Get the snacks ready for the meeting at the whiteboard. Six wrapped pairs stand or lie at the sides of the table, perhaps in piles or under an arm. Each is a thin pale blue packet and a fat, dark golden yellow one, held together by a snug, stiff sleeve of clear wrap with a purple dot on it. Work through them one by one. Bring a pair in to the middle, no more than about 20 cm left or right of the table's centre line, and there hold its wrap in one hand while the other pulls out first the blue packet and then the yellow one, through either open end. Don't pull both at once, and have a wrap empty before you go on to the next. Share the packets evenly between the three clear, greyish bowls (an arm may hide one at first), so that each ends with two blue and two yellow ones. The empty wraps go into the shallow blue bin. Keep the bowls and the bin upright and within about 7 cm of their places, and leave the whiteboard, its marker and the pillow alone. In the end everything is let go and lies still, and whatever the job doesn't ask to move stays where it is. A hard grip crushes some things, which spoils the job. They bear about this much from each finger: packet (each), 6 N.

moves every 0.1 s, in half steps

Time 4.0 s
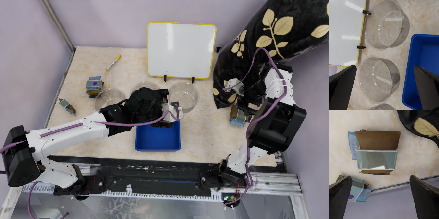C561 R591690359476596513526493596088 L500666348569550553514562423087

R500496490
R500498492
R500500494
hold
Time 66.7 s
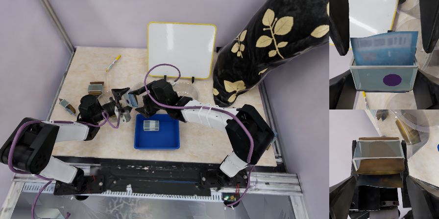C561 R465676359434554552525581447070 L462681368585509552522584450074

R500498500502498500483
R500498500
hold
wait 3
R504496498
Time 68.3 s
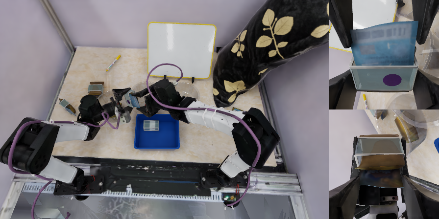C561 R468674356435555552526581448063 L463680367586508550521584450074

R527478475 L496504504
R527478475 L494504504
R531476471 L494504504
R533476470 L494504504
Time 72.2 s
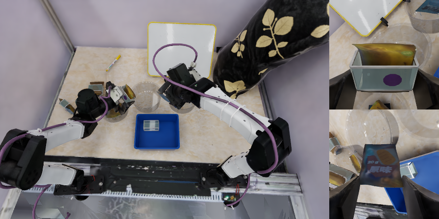C561 R499672361475578558572555457063 L458679370573514567561533428074

R574534547511498435500 L502494494448472466490
R572534551509498436500 L500494494448472466490
R567538555509498436500 L500494494450472466490
R565544557509498434500 L500496494450472466490
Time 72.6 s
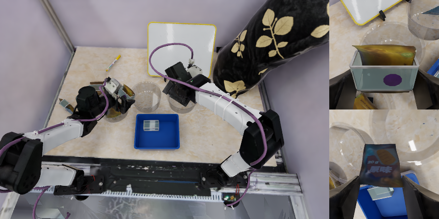C561 R508679367495580560584535460063 L458680370567520572572507431074

R561554557507496436500 L500496494455474470490
R555558555507496440500 L502496494461476474490
R545542552508498452500 L504494494471482479490
R532536547510498461500 L504490494479486483490
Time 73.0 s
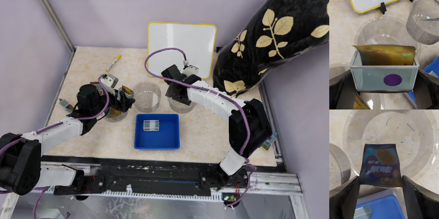C561 R515690372514579559592512463063 L457681370562527574579486440074

R526532539509500470500 L506488496485488487490
R522534533509500476500 L506484498490490490490
R521538527507502478500 L506480500494492492490
R521536521505502480500 L506480498494494492490
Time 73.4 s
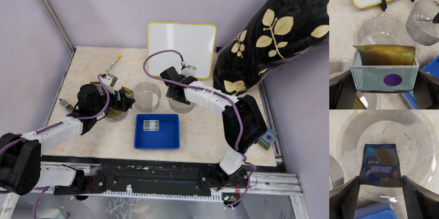C561 R517694375519577561593505464063 L457682369560529575580479444074

R517532517503502482500 L506480498496496494490
R515526515503502484500 L506482498498496496490
R517526513503502486500 L506480498
R517528511503504486500 L506480498
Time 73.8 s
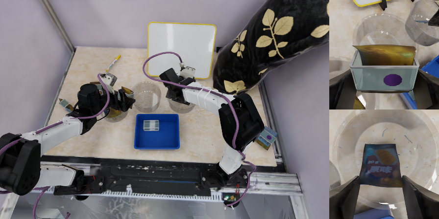C561 R517697376521576562594503465063 L457682369559530575581476446074

R516530509501504486500 L506482498
R514526509501504486500 L504486500
R514520509501504488500 L502496500
R514514507503504488500
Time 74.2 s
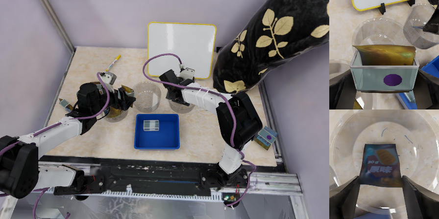C561 R517700377522576561594502465063 L458679369559528576581476446074

R516510507503504488500 L500504500
R516510507503502488500
R516510505501502488500
R512510505502502490500
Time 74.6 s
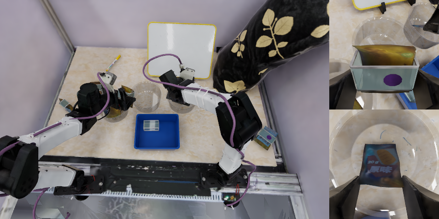C561 R518700377523575562593500464063 L458680369559529576581476447074

R510508504500502492500
R506502502
hold
hold
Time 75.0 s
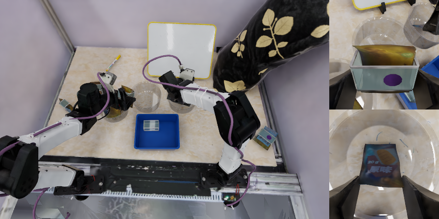C561 R519701378527574562593497463063 L458680369559529576581476447074

hold
hold
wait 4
R498498500500500502524 L500502500494498496490
R498496500500500502524 L502502500488494493490
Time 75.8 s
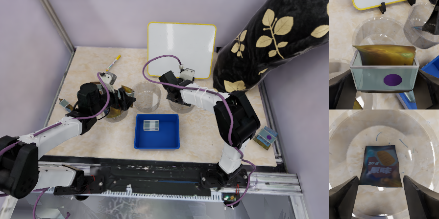C561 R519701378527574562593497463077 L458680369559529576581475447074

R498490498500500502518 L502504500475488485490
R496482494 L502508500465482478490
R493466488 L500514498457476474490
R489450484 L500520496453474472490
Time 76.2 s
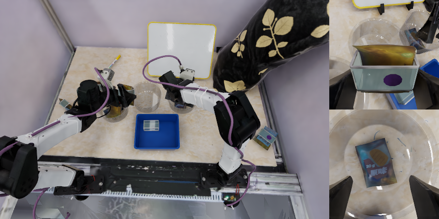C561 R520701377528574561593495463086 L458678370557531576581464454074

R481430481506494502500 L500526494449472472490
R477416475508486502500 L500528494447472472490
R465418470512472495500 L500530492447472472490
R458424468512460491500 L500530492447472472490
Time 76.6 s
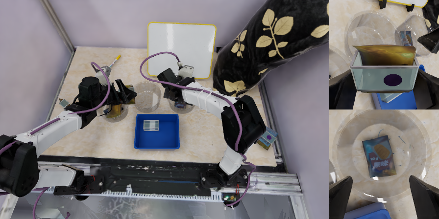C561 R518693374525573563595496468086 L459678370553539575579446472074

R457438472513452485500 L500530490447472472490
R457450474513450483500 L500530492447470472490
R459462476513448481500 L498528492447470472490
R457470478515446481500 L498528492447470472490
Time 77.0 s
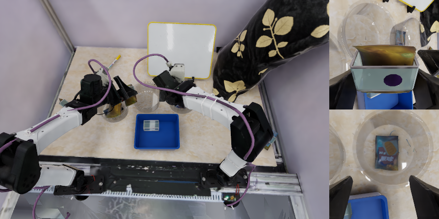C561 R511685370512568572599489493086 L460679369550548572572431497074

R455470480515446483500 L498528490447470472490
R451468480517444485500 L498528490447470472490
R447464480517444487500 L497528488447470472490
R443466479517442487500 L498528490445470473490
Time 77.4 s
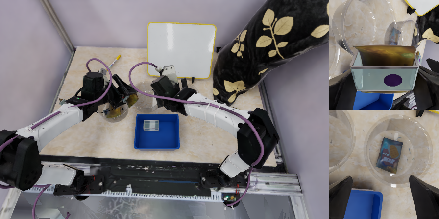C561 R508682367503564577597480513086 L461680368548555568563424517074

R439466479516440489500 L497528488445470473490
R437468477516440489500 L497526488445472473490
R437470475516440489500 L497526486445472473490
R437470473516438489500 L497524486445472471490
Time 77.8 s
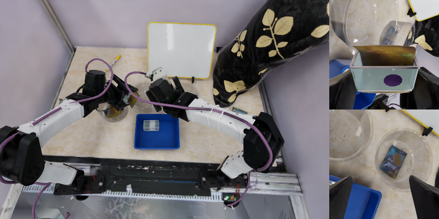C561 R501677364486559579587469538086 L462681368547563561548423542074

R437470473516438491500 L497522486443472471490
R437468473516438491500 L497522484443472471490
R437470471516438491500 L497520484447474472490
R434470467518438491500 L497522482449476474490
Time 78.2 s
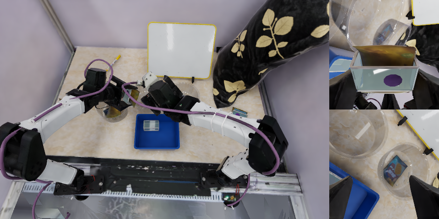C561 R496674362471557577572460557086 L463681367548569554533428562074

R436474465518436491500 L495522482455480480490
R436474465518436491500 L495520484459482484490
R436474465518436491500 L493520486467486488490
R434472465518438493500 L493518486471490489490
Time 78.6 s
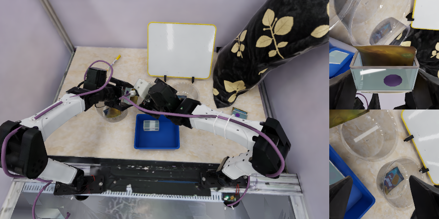C561 R490672358456556571552451570086 L464681367549571550523434572074

R432474463520436493500 L491520486478494493490
R432474461520436495500 L491520486480496495490
R432478465520440497500 L491520488484496495490
R434480469518444499500 L491520488484498497490
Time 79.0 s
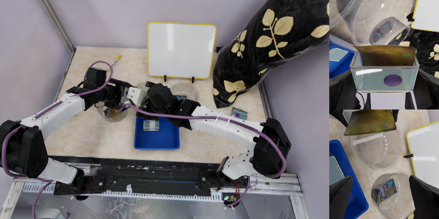C561 R484670356444555563530443576086 L463681367550572548520437575074

R433488479514452501500 L494518490486498497490
R433496485512460503500 L496516490490500498490
R440500491508470506500 L500508492
R442504497506478506500 L502502494
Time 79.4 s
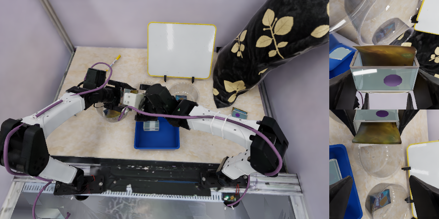C561 R480671355438554557518439577086 L463683366550574544519441578074

R446498499504482510500
R448492500503486512500
R450486500503488514500
R450482502503488514500
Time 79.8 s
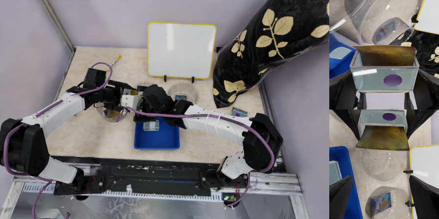C561 R478675356438556555514439578086 L463683365551574544519441578074

R450480502505488516500
R450482504505490516500
R454482500505490514500
R458480498503490514500
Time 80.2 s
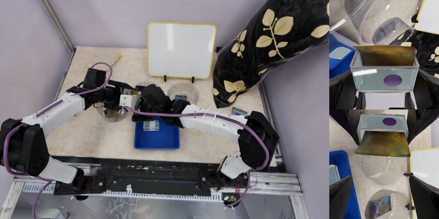C561 R476676357438556555514439578086 L463683365551574544519441578074

R462476498503490514500
R464472496503490516500
R464474496503490514500
R466476496503490514500
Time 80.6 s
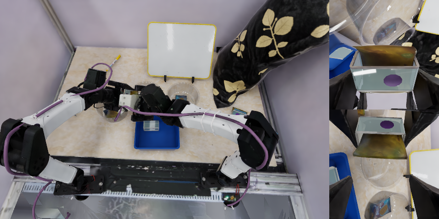C561 R475675357437555555514439578086 L463684365550575544519441579074

R470478495503492512500 L500496502
R478486495502494508500 L500496502
R486494495500496504500 L500496502
R494498496 L500496502
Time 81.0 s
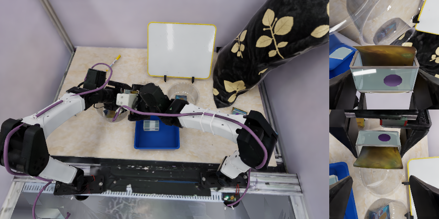C561 R471673357432551553514438577086 L463684365550575544519441579074

hold
L500496502
L500496502
R504502500 L500496502
R504502500 L500496502
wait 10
R496504500500500502500
R492504502
R484508505
R478512509500502504500
R473514515500502506500
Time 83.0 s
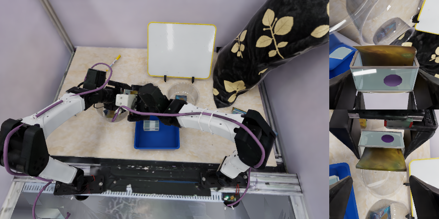C561 R470674357433552552513439578086 L463684365550574544519441579074

R469510517500504508500
R473500517502504510500
R473496517502504510500
R475496517502502510500
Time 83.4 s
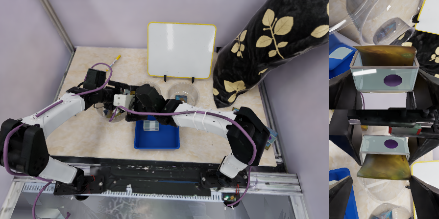C561 R468677358433553552513439578086 L463684365550574544519441579074

R475498519502502510500
R479498515502502508500
R481500515502502508500
R479498517502502508500
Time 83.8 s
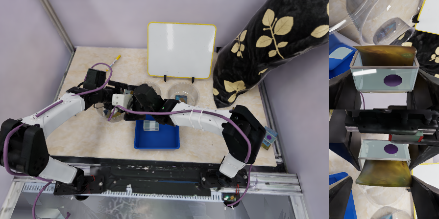C561 R466678360433552552514439578086 L463684365550574544519441579074

R481496515502502508500
R485494513500502508500
R490492510500502508500
R490492510502502508500
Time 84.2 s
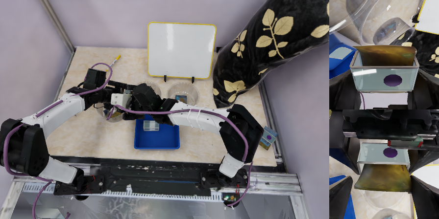C561 R465678360432552552514439578086 L463684365550574544519441579074

R492492510502502506500
R492494510502504506500
R494494508500502506500
R496498506
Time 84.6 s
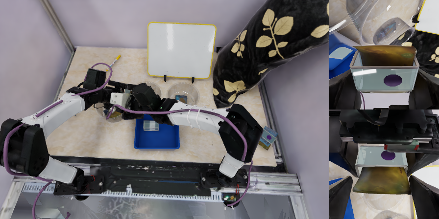C561 R464678361432550553516439578086 L463684365550574544519441579074

R498498504
hold
hold
hold
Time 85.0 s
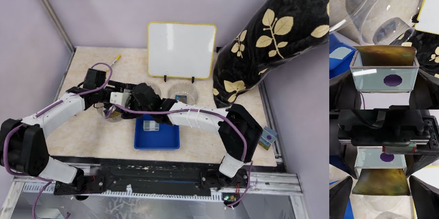C561 R463677361431549553517439578086 L463683365550574544519441579074

hold
R502502500500500498478
R504500502500500498478
R504500502500500498484
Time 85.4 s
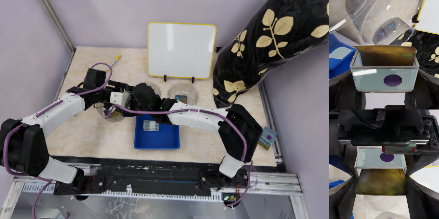C561 R463677361431549553517439577069 L463683365550574544519441578074

R504502502
R504500500
R506500500
R508498498
R510496496500500498507
R516492491 L498502502
R519490487 L494504504500498502490
R525486483 L492506504
R531484481 L490508506500496504490
R535482478 L488510509500496506490
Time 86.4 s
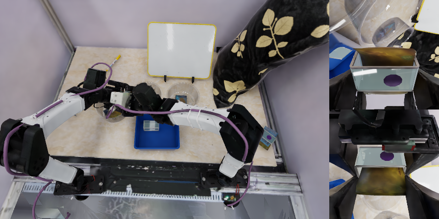C561 R464676361431549554517439577068 L463683365551574544519441578074

R537482476 L486512509500494506490
R537484474 L482514509500494508490
R539486474 L480518509498494508490
R541488474 L478520509498494510490
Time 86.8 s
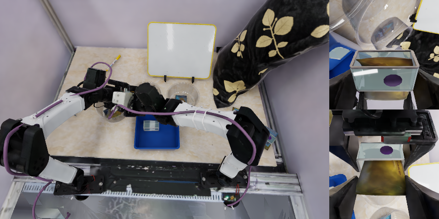C561 R466674360431548554517439577068 L463683366551574545519440578074

R541488476 L476522511498492510490
R543488472 L475526511499492512490
R545488470 L473528511499492512490
R545488470 L475528511499492512490
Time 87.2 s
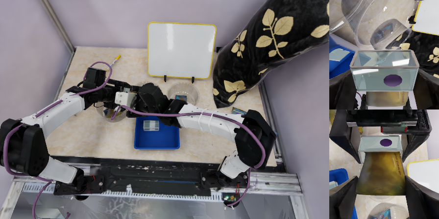C561 R469671357431548554518439577068 L462683367549574547518439577074

R543488470 L476526509496494510490
R537492472 L482524505496496508490
R531502477 L486524501496498506490
R529504477 L488524501494498506490
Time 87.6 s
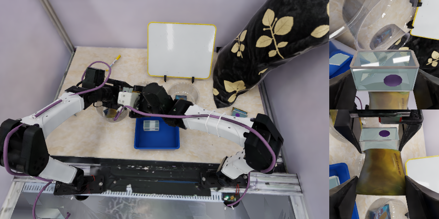C561 R472669355431548554518439577068 L460683368546574548518439577074

R529504477 L490524498494498504490
R531500475 L492522498494498504490
R529496475 L494522496494500504490
R525498479 L496522494494500502490
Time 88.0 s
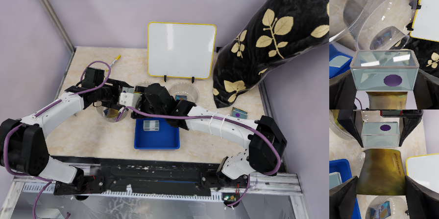C561 R474668354431548554518439577068 L459684369545575549518439577074

R519504481 L498520494494500502490
R517508483 L498514494
R517510483 L500512494
R517508483 L500508494
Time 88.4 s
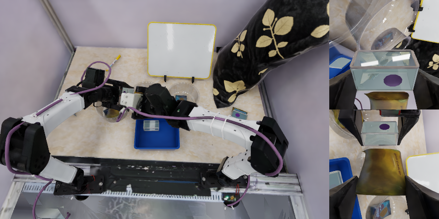C561 R475668354431548554518439577068 L459685369544575548519440577074

R513506485 L500508494
R508500494 L500508494
L500508494
L500506494
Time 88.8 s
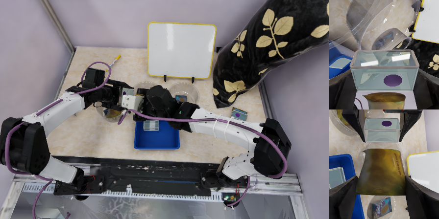C561 R476668352431549553517439578068 L459685369544576548519440578074

L500504496
hold
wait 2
R516498503496502500500
R534498508492506502500
